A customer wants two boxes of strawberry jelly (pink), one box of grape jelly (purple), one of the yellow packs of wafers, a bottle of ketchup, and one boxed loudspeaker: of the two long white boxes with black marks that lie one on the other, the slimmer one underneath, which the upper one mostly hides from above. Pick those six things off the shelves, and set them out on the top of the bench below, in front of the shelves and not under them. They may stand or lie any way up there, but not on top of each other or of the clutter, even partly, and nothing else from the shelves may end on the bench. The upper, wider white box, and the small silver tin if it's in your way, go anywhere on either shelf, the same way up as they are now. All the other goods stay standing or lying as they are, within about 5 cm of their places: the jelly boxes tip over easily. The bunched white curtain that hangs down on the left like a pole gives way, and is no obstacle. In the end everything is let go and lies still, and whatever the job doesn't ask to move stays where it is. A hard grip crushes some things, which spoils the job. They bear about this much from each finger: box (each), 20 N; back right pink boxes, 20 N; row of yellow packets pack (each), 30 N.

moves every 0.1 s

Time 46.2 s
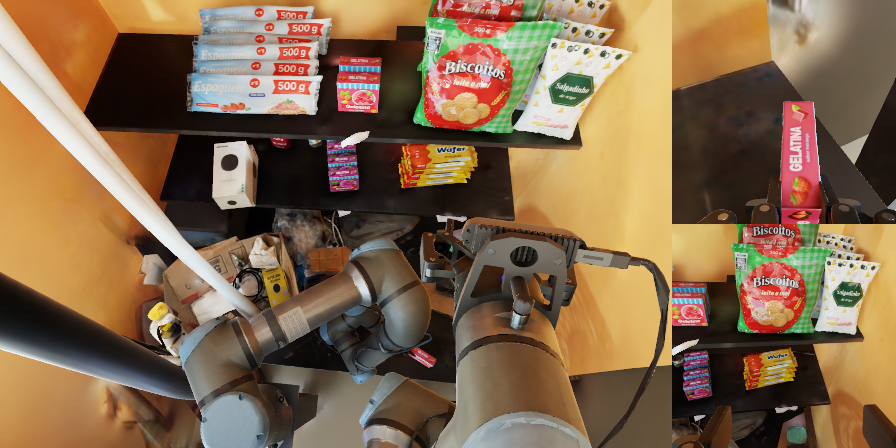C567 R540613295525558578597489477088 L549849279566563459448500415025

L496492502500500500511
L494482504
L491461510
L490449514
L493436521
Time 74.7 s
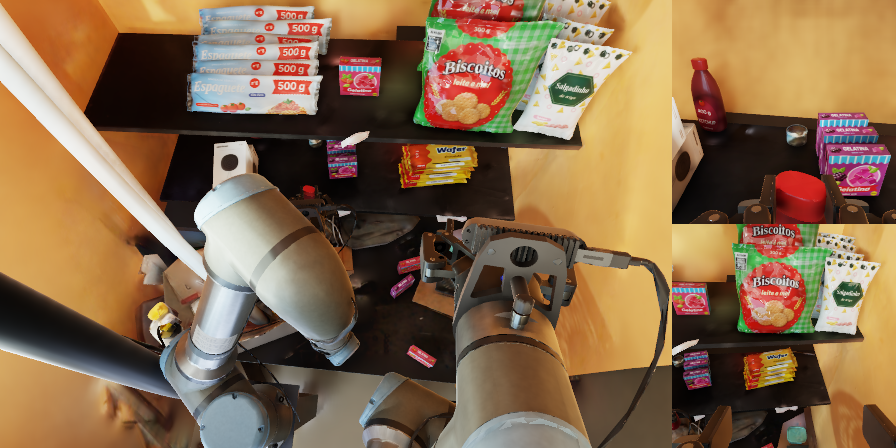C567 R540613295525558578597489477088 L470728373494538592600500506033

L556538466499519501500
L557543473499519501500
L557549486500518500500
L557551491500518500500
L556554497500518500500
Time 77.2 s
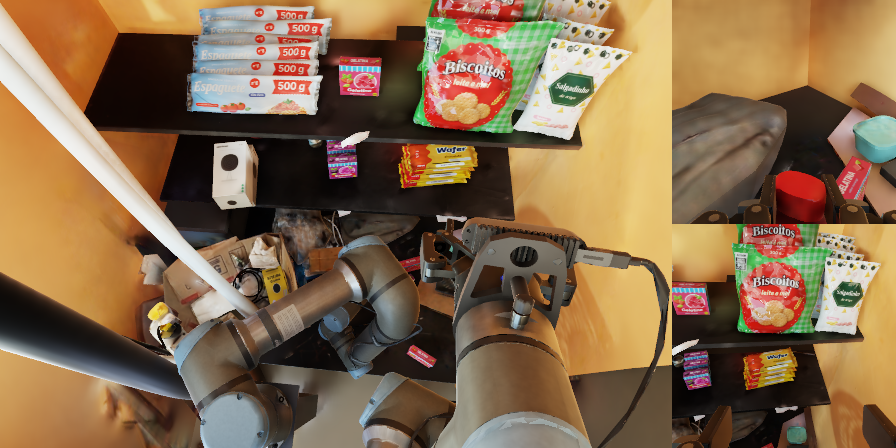C567 R540613295525558578597489477088 L529827354559537572577500436033

L500502499499500500524
L498492498500500500523
L497481497500500500510
L494460495
L494447494
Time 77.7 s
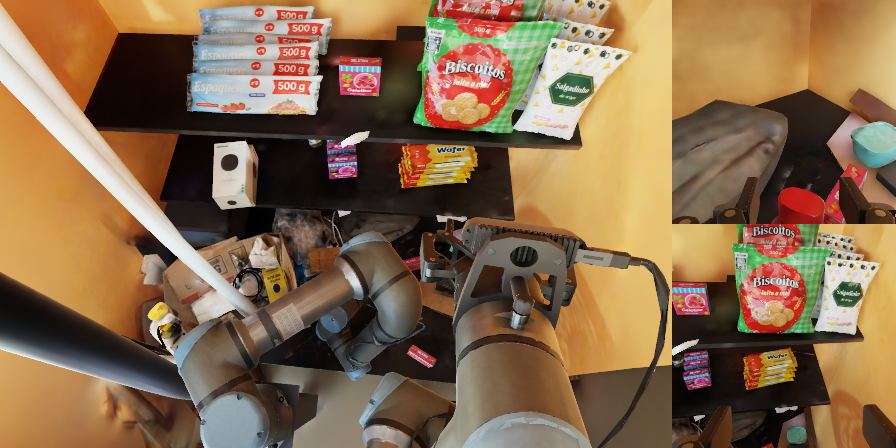C567 R540613295525558578597489477088 L527819352559538571577500436057

L493434498501497497500
L493430502501494494500
L493428508502489487500
L494428511502485482500
L490429513503482478532
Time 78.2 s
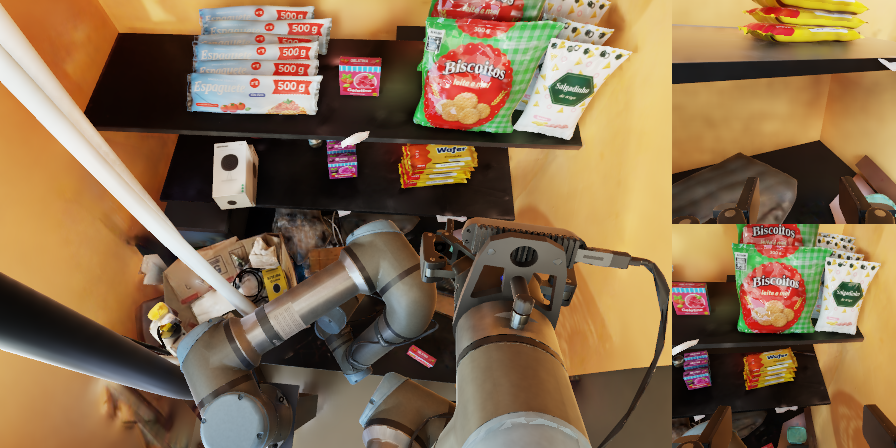C567 R540613295525558578597489477088 L524787355553527581585487449057

L485429514502481477532
L475433513502481475530
L469435512501482475517
L457443509501483475505
L450448508501484475500
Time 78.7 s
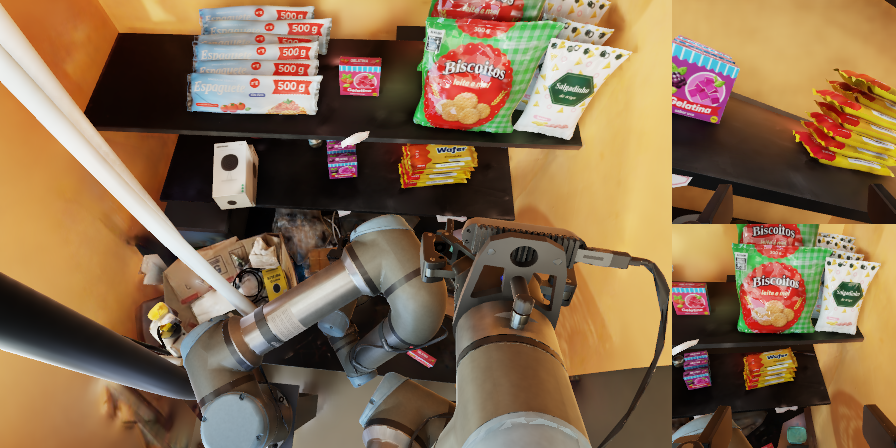C567 R540613295525558578597489477088 L510758361534508594585454473088

L440460506500485474500
L436466505500486473500
L431476503499487473500
L430482502500487473500
L428487501499488473500
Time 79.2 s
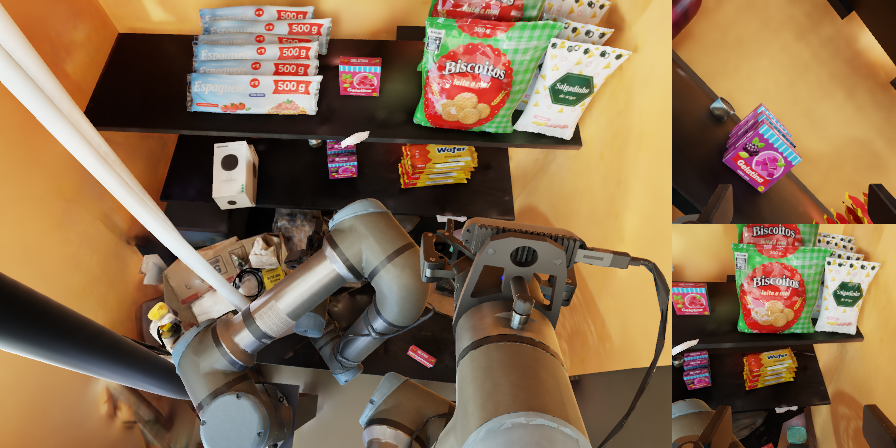C567 R540613295525558578597489477088 L480745363514499599562422491088

L427490500500489473500
L427491500499491473500
L428492500500491472500
L428491500499492472500
L428490500500492471500
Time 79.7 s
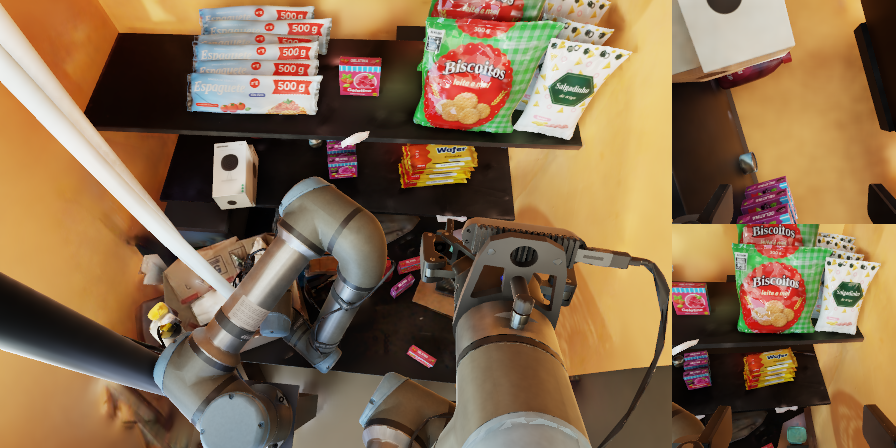C567 R540613295525558578597489477088 L446741364498498600523403499088

L428493499500494476500
L430497499500495480500
L441505498500498489500
L452509498500499494500
L467512498
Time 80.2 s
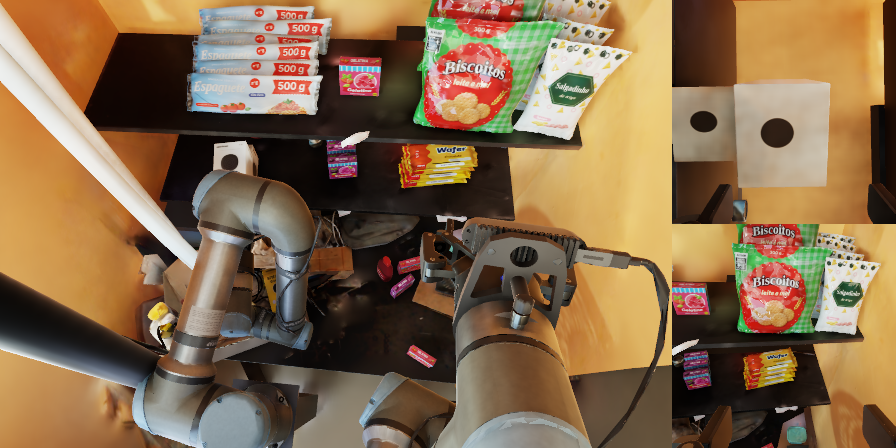C567 R540613295525558578597489477088 L419741364493500600500400500088

L474510498
L488506499
L495503499
hold
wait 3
L499501509
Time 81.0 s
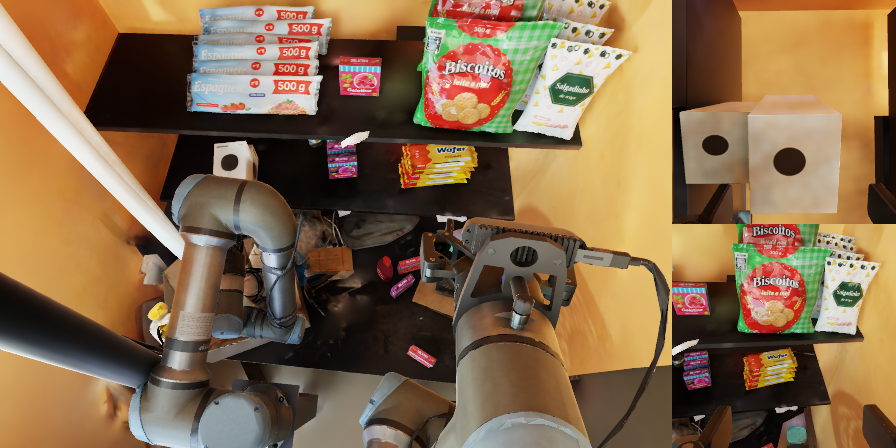C567 R540613295525558578597489477088 L414744363493500600500400500088

L498501518
L497501526500499500500
L497500526
L497499526
L496499525
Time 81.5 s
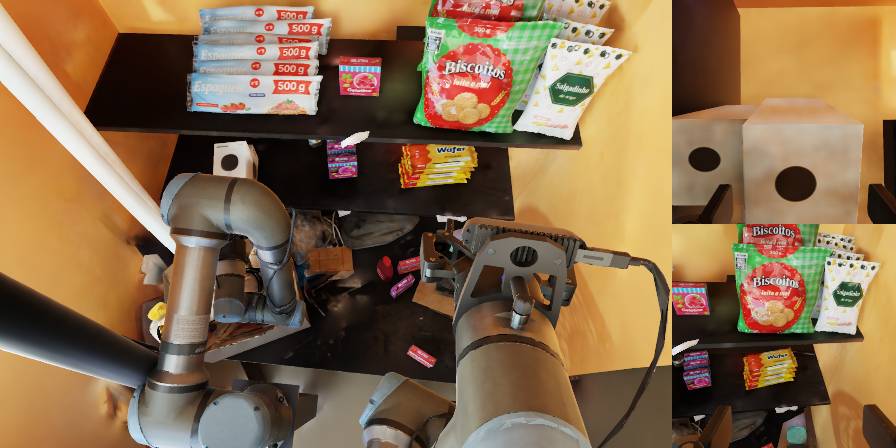C567 R540613295525558578597489477088 L413744374492500600500400500088

L497499521
L497499518
L499498510500500500489
L499498505500500500489
L500499501500500500491
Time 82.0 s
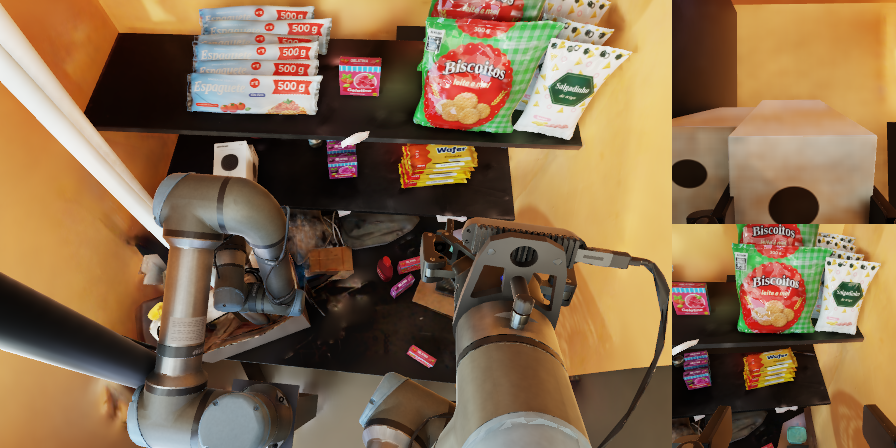C567 R540613295525558578597489477088 L413744380492500600500400500078

L500500502
hold
L499499501
L499493501
L499487501
L500482500
L500481500
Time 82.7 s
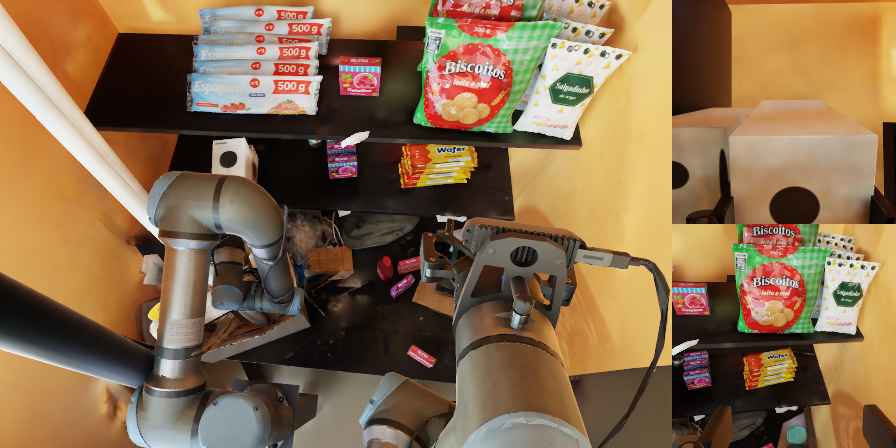C567 R540613295525558578597489477088 L413740380492501600500400501078

L500487500
L500493501
hold
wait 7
L513500499
L525500499
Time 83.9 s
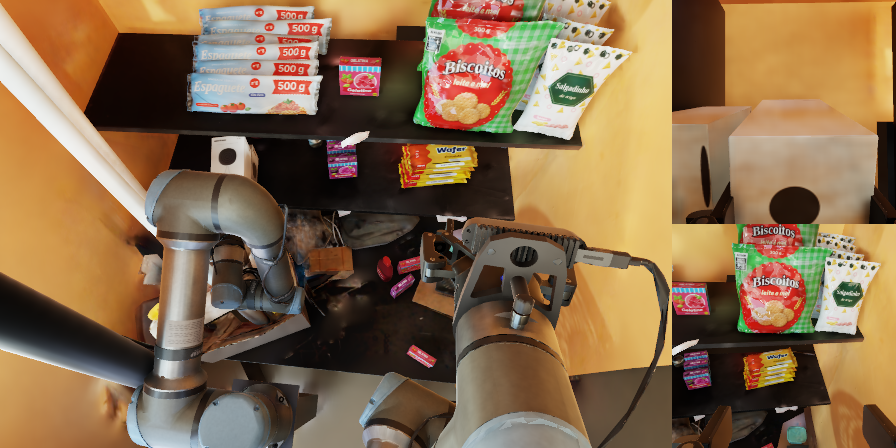C567 R540613295525558578597489477088 L415737380492500600500400500078

L548499498500498500500
L559500497500496500500
L572500496500494500500
L571501496500494500500
L572504497500493500500
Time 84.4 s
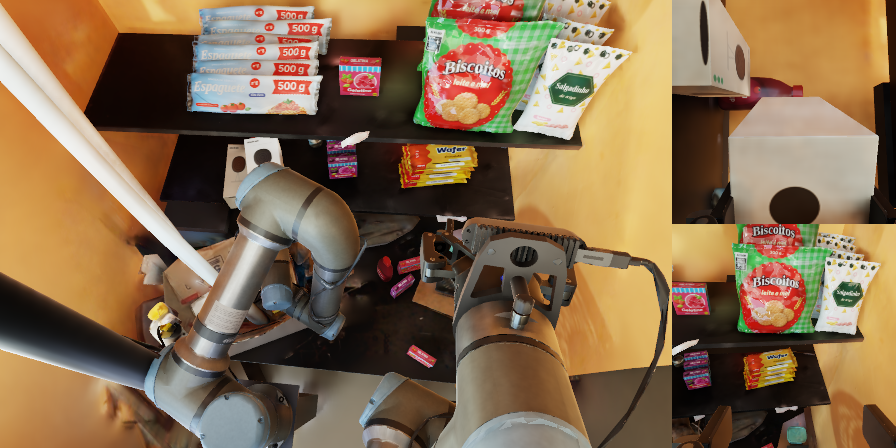C567 R540613295525558578597489477088 L440737379485500599500400500078

L570507498500493500500
L555527500500493500500
L539547502500494500500
L517555504499496501500
L507548504
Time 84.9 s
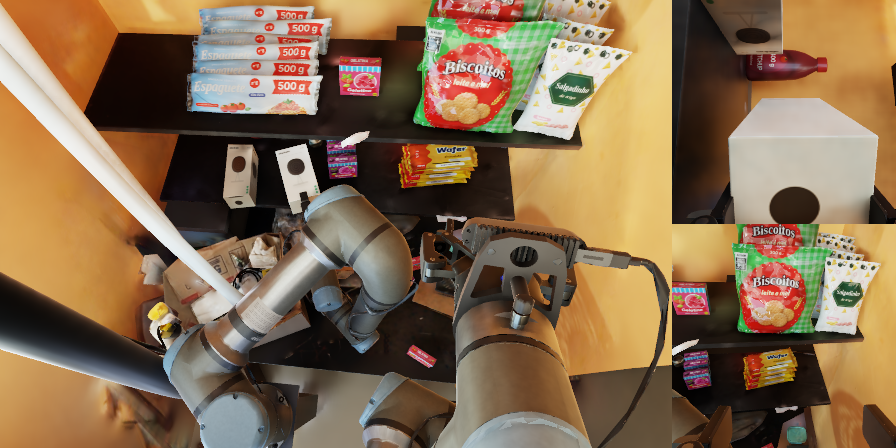C567 R540613295525558578597489477088 L463752379475500597500400500078

L499535502
L499528502
L499518501
L499515501
L499508500
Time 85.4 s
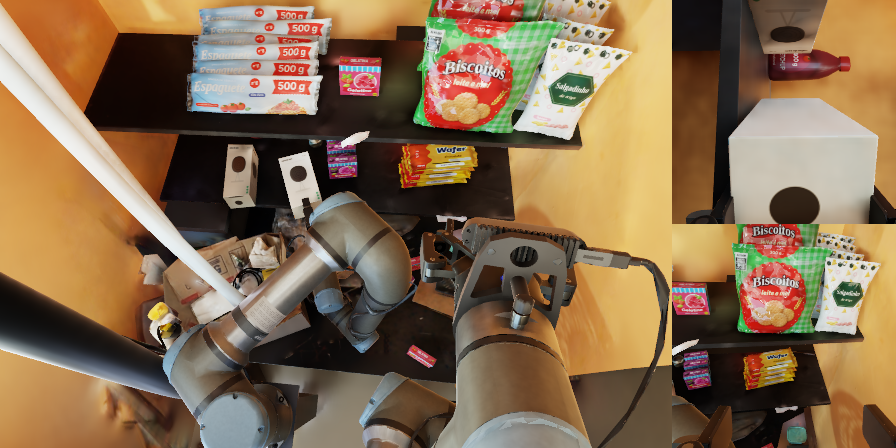C567 R540613295525558578597489477088 L463762380475500597500400500078

L499505500
hold
hold
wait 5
L500500499500500500510
L500501499500500500510
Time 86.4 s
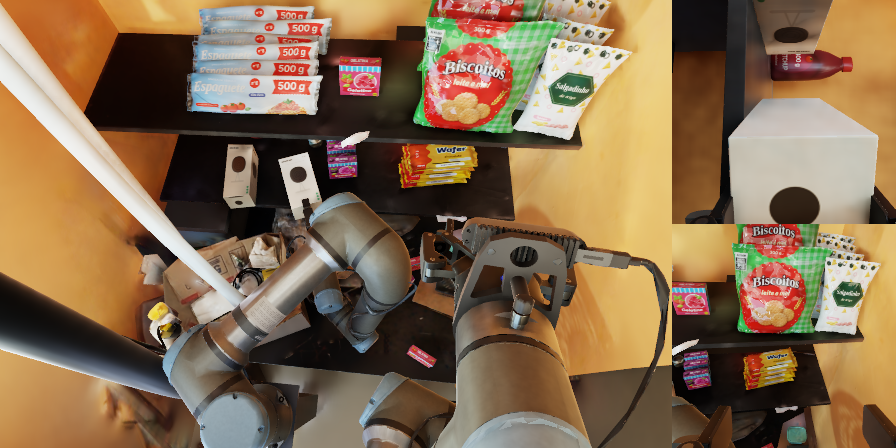C567 R540613295525558578597489477088 L463763380475500597500400500083

L499500490500500500509
L499500481
L499492464
L500485455499501501500
L503469467494505509500
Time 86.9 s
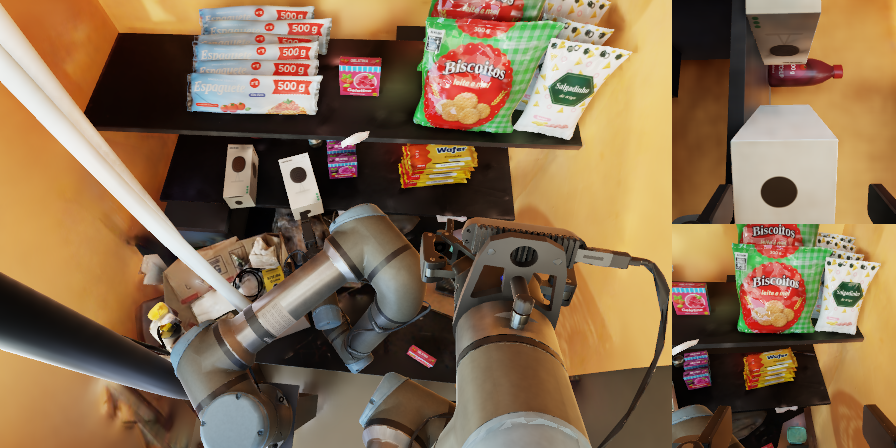C567 R540613295525558578597489477088 L462759367476501597502400502088

L505458486488510517500
L499457504484513522500
L490464508484513522500
L478477513485512522500
L473484515485513523500
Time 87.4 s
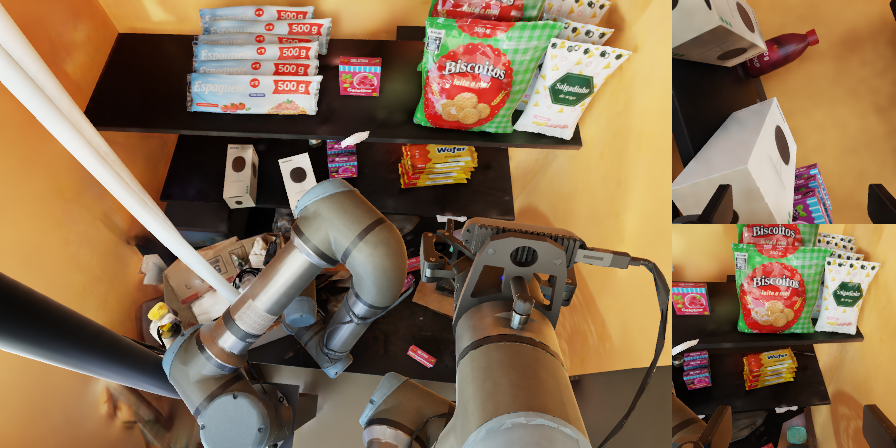C567 R540613295525558578597489477088 L458744369492518598537409520088

L468494516485513523500
L467497516485514523500
L466500516485514522500
L466499516485514522500
L466499516485514522500
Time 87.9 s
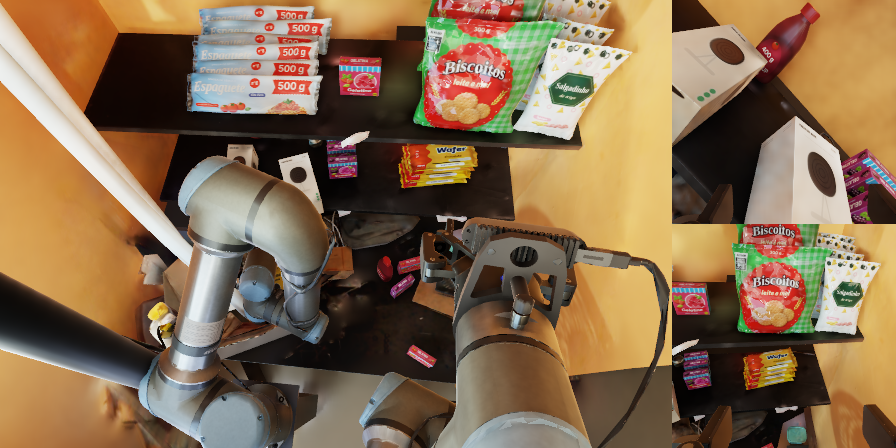C567 R540613295525558578597489477088 L443744376502541591572436527088

L466499516485514523500
L466499516485514523500
L466500516486515522500
L466500516486515522500
L466500516486515522500
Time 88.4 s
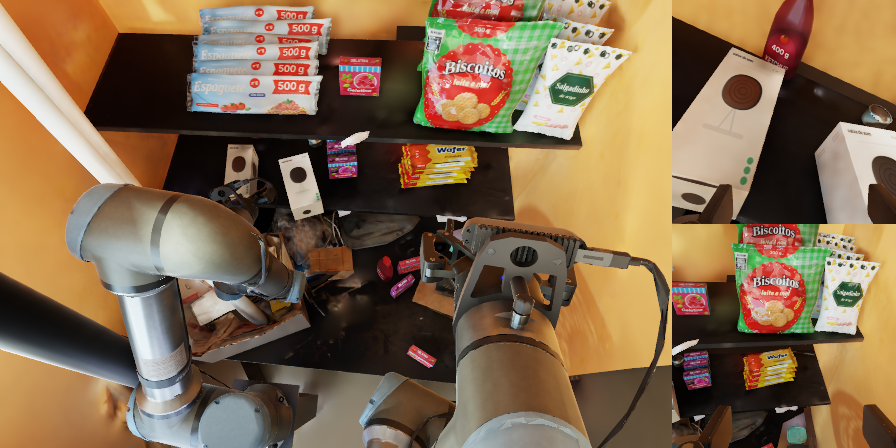C567 R540613295525558578597489477088 L428745384504562578594472518088

L465499517486515522500
L463499518486515521500
L466504521490511516500
L470509524494507510500
L482515522497503504500
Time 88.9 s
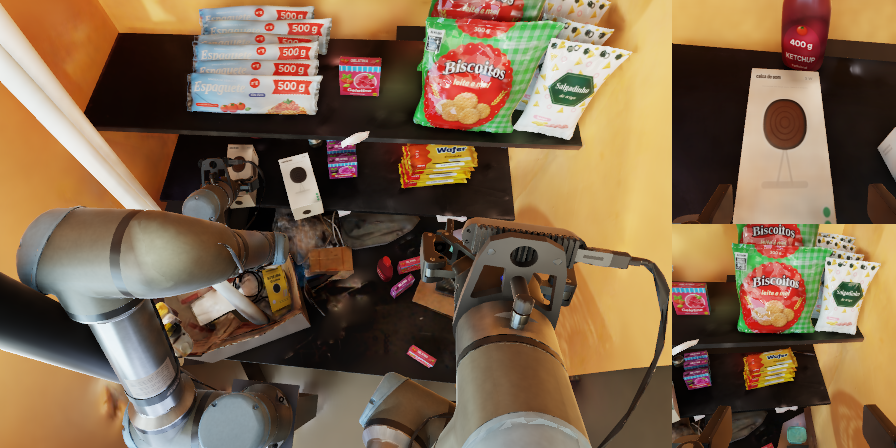C567 R540613295525558578597489477088 L413747393499574567600499503088

L490515518
L498510509
L498504504
hold
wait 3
L500506506
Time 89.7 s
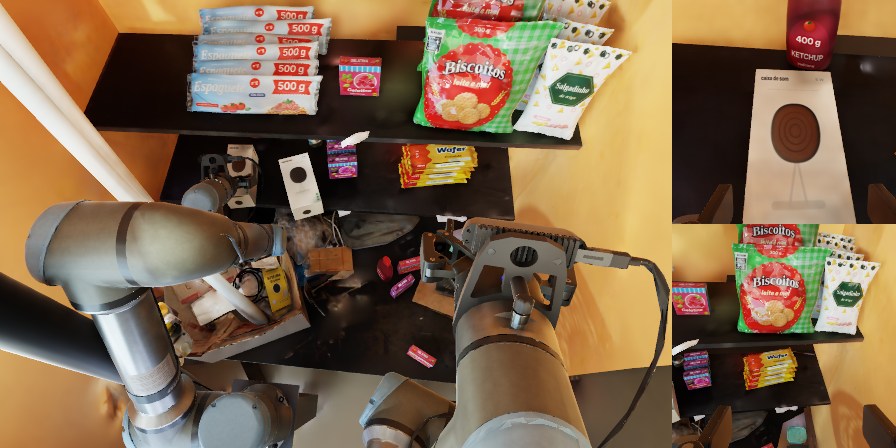C567 R540613295525558578597489477088 L412750397499575566600500502088

L500512511
L499517515
L499517515
L499516515
L500516514
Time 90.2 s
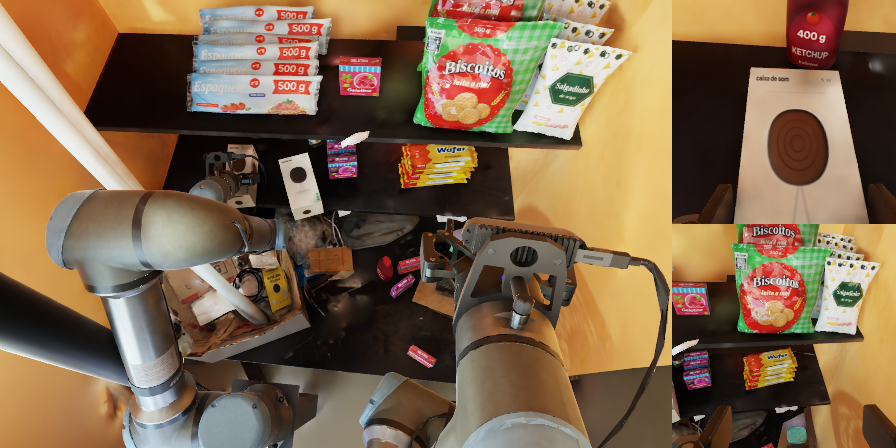C567 R540613295525558578597489477088 L411757403499575566600500502088

L499513512
L499511510
L500506506501500500492
L500503503501500500492
L500501501500500500493
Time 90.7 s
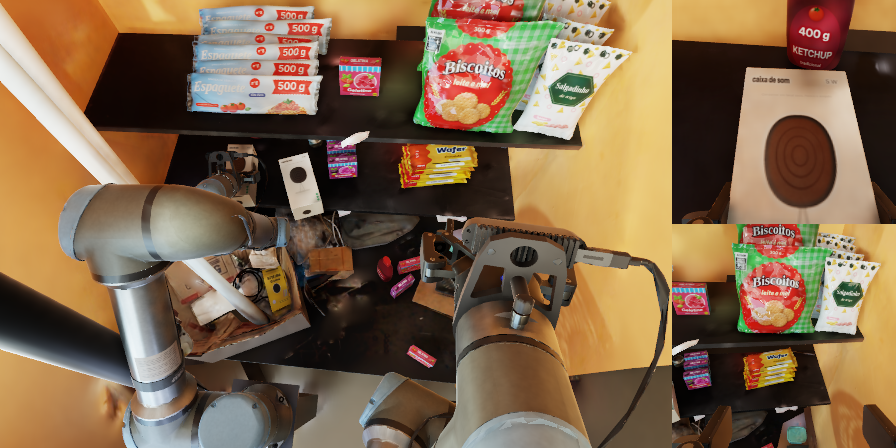C567 R540613295525558578597489477088 L411761407499574567600500502081

hold
hold
hold
L500495499
L500490499
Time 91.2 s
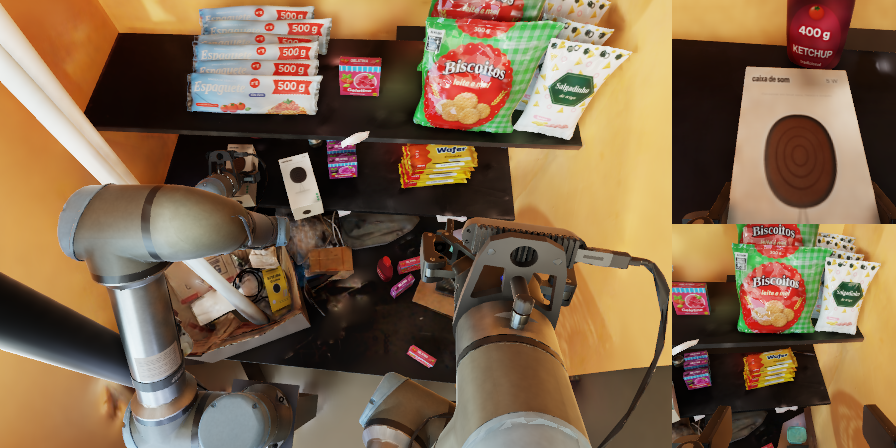C567 R540613295525558578597489477088 L411760407499575566600500502081

L500484500
L500483501
L500488500
L500494500
hold
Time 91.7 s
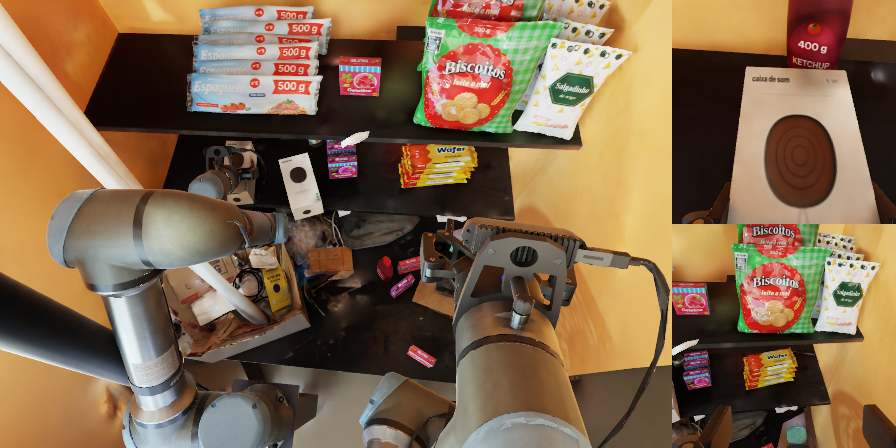C567 R540613295525558578597489477088 L411756407499575566600500502081

L500498500
L500498501
L500498501
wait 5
L503497487
L506494475
L511489453
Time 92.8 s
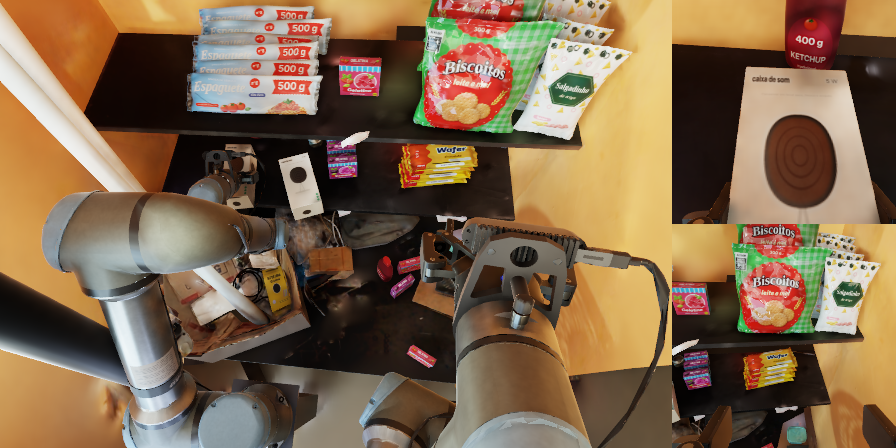C567 R540613295525558578597489477088 L412754401499575566600500502081

L514486442
L517484432
L517484432499502499500
L522488431496508498500
L526491432492513496500
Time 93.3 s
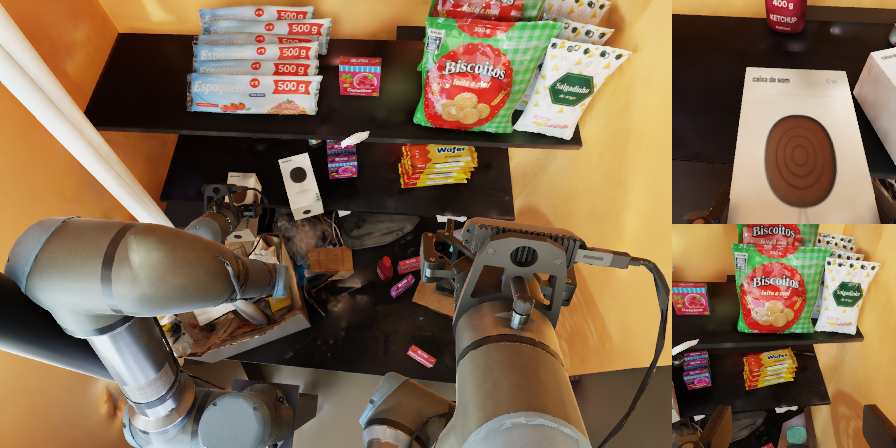C567 R540613295525558578597489477088 L418748373501576565600499499081

L536498436488520495500
L541502439486524494500
L549511446486527494500
L554515451487527494500
L560523461489527494500
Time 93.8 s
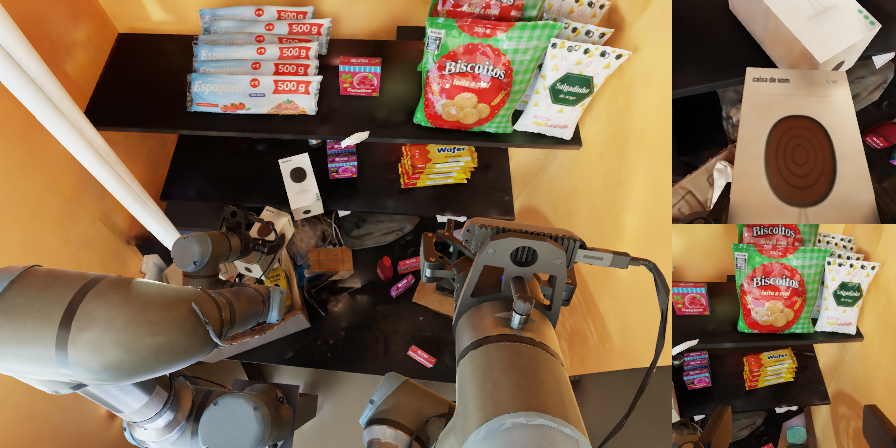C567 R540613295525558578597489477088 L440751344531586540591486460081

L562525466490526495500
L564530471492525495500
L564530471493524496500
L564531473495523496500
L564530473496522496500
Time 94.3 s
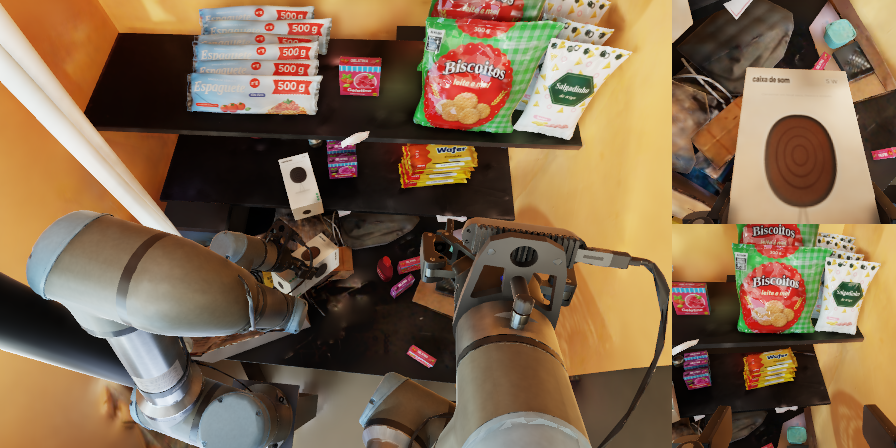C567 R540613295525558578597489477088 L469764331548587514568474431081

L564530473499521496500
L564530473500521496500
L563530473502520496500
L563530473503519496500
L562532473505517496500
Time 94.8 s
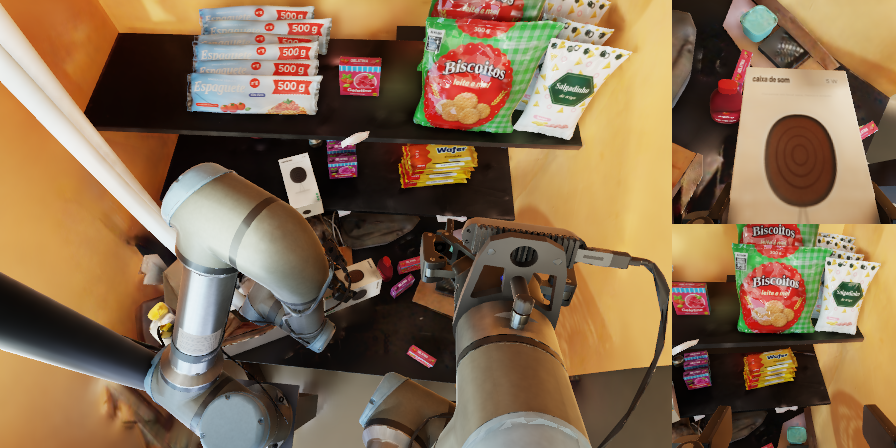C567 R540613295525558578597489477088 L498777318556583500541472413081

L562533474506517496500
L558538476508516496500
L556542477509515495500
L551550478511514495500
L547554480512513495500
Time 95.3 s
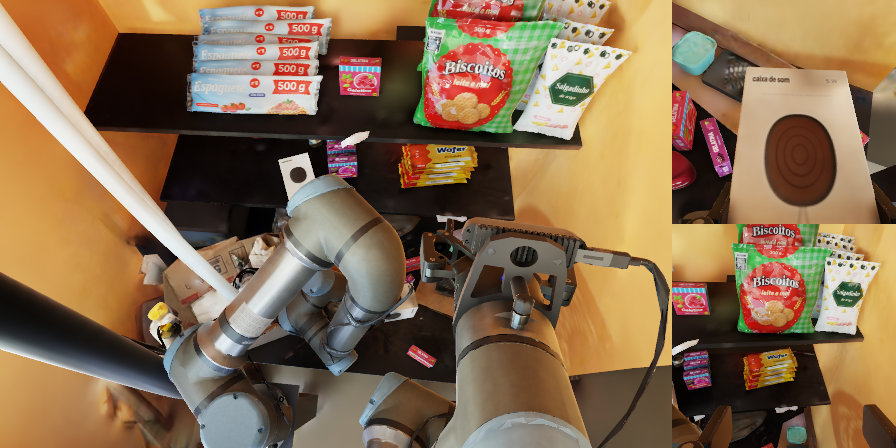C567 R540613295525558578597489477088 L522793308561579497518482403081

L539560484513512495500
L533564486513510495500
L524569490510507496500
L518571492507505497500
L510573496503503499500
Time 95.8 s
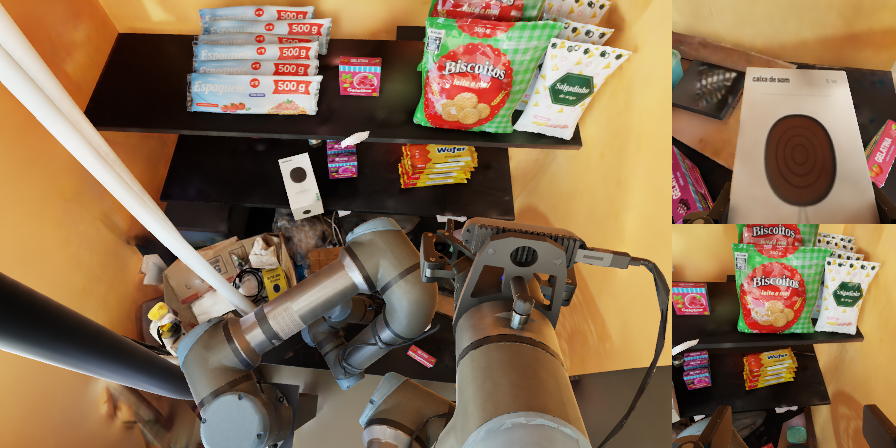C567 R540613295525558578597489477088 L537826303567574501503499400081

L507573496
L502563497
L501552497
L499537498
L499529498
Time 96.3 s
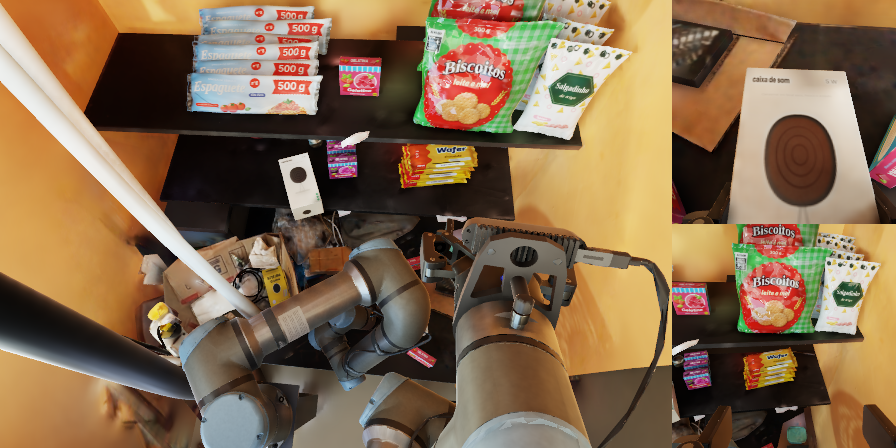C567 R540613295525558578597489477088 L539850302567574501502500400081

L498520499
L498516499
L498509499
L498504498
L498501498
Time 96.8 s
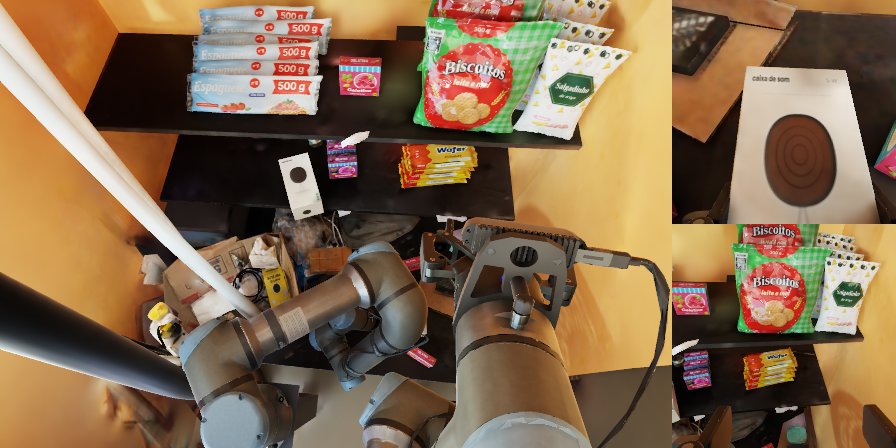C567 R540613295525558578597489477088 L539855302567574501502500400081

L498501498
L499501499
L499501499
L499501499
L499501499
L499502499500500500508
L499502499500500500508
L498492499500500500507
L498480501
L495458502
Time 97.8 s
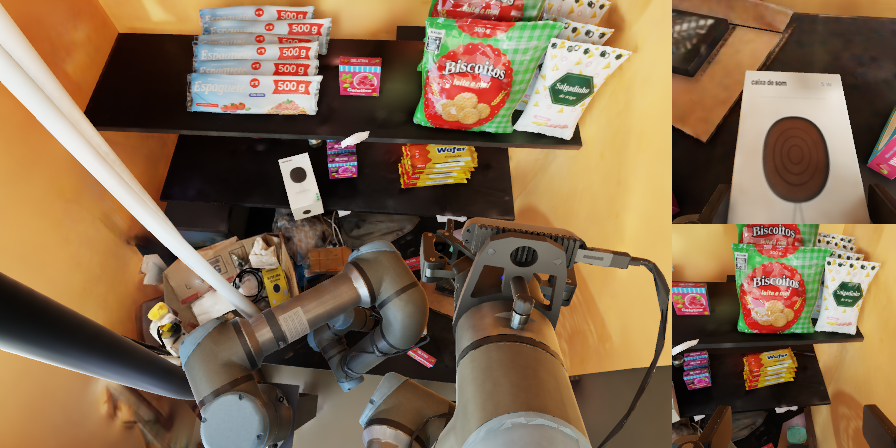C567 R540613295525558578597489477088 L538851302567574501502500400088

L494445503
L493433512502494498500
L495433521504489496500
L496438534506480492500
L499445540506476489500
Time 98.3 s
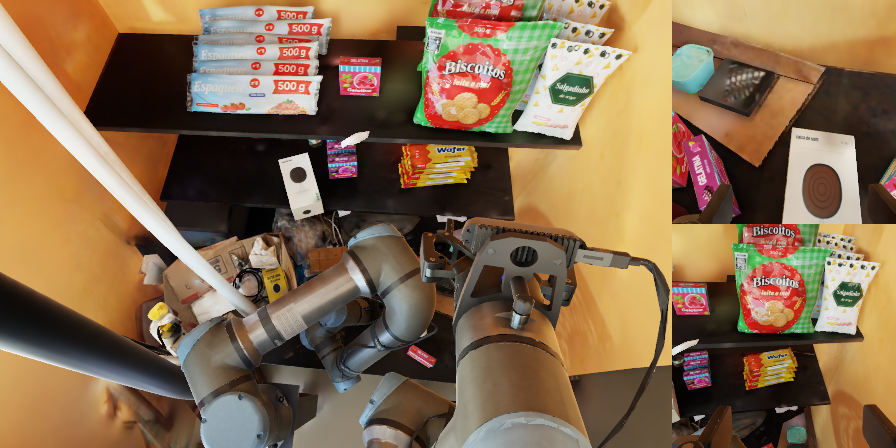C567 R540613295525558578597489477088 L535823310570570516519504402088

L499452543505473485460
L500454542504473484460
L499455541503474483460
L499456540502474482469
L499455540500476480484
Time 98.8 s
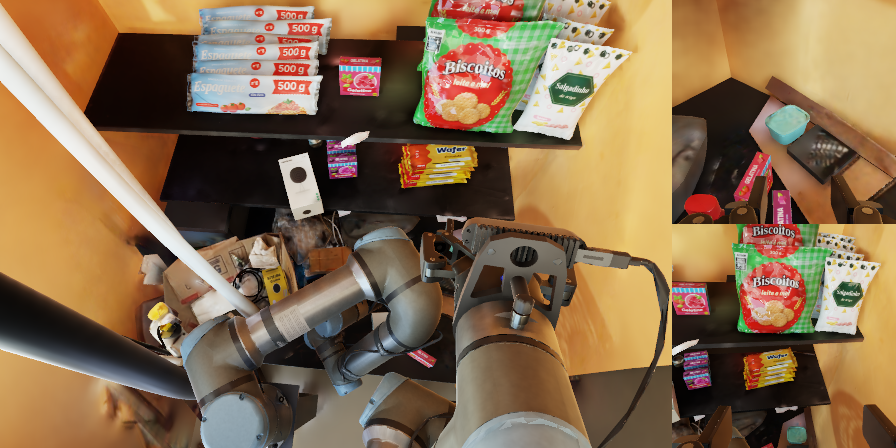C567 R540613295525558578597489477088 L535802329572549550558497419043

L500456539499476479493
L499457538499478478500
L499458538499478477500
L499459536498480476500
L499459536497480476500
